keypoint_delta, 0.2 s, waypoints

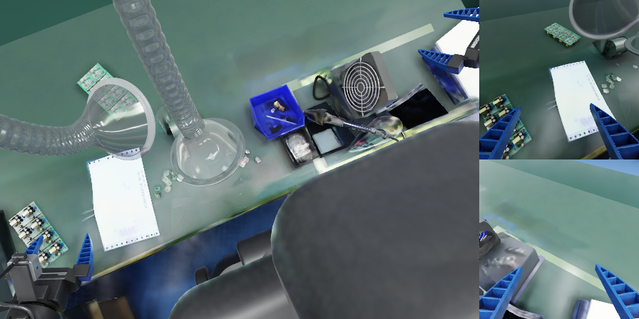R 442 775 405, -64 60 48, 59 -1 81, 102. L -369 796 -48, 0 59 80, 100 -5 4, 95. Camera 950, 0 99 16, 100 0 0

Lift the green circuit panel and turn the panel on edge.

L485499512474514495498516477
